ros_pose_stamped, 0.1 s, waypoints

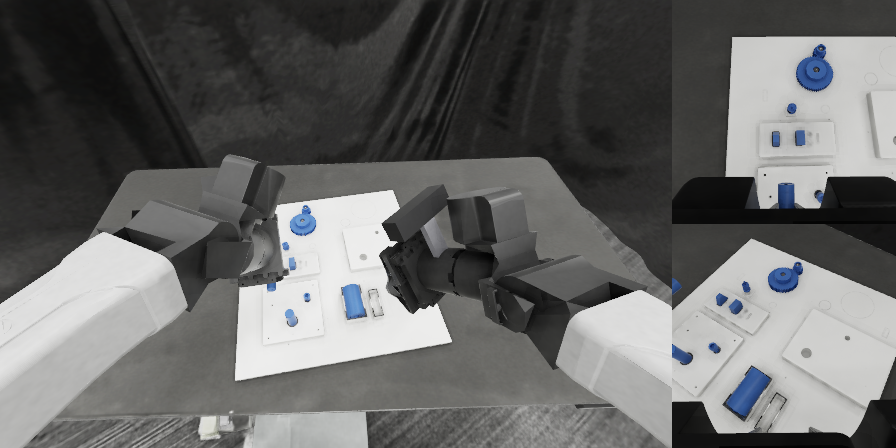R 359 -121 111, 55 46 -70, 63 -78 -2, 40. L 384 94 121, 55 1 -84, 7 -100 3, 11. Camera 157 -11 544, 61 -2 -79, -6 -100 -2
right_pose: {position: {x: 0.3585, y: -0.1212, z: 0.1111}, orientation: {x: -0.870, y: -0.302, z: -0.365, w: 0.139}}
right_gripper: {position: 0.0402}
left_pose: {position: {x: 0.3841, y: 0.0935, z: 0.1213}, orientation: {x: 0.957, y: 0.040, z: 0.286, w: 0.005}}
left_gripper: {position: 0.0114}

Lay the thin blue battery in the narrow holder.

right_pose: {position: {x: 0.3545, y: -0.1475, z: 0.1256}, orientation: {x: -0.859, y: -0.341, z: -0.355, w: 0.139}}
right_gripper: {position: 0.0401}
left_pose: {position: {x: 0.3730, y: 0.0640, z: 0.1137}, orientation: {x: 0.964, y: 0.049, z: 0.262, w: -0.005}}
left_gripper: {position: 0.0000}
